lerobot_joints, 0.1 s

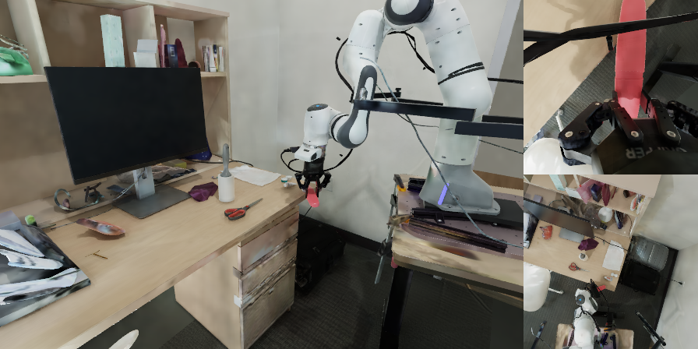R joints -5 25 8 -143 -40 167 -78, 437 60 47, 3 -8 -100, -86 -51 2, 40. Camera 172 1062 521, 40 -84 -36, -90 -43 0
{"j1.pos": -4.9, "j2.pos": 25.1, "j3.pos": 8.1, "j4.pos": -143.4, "j5.pos": -39.5, "j6.pos": 167.5, "j7.pos": -78.2, "grip.pos": 45}

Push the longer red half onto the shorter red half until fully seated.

{"j1.pos": -1.3, "j2.pos": 22.9, "j3.pos": 7.2, "j4.pos": -147.2, "j5.pos": -48.4, "j6.pos": 171.6, "j7.pos": -81.7, "grip.pos": 0}
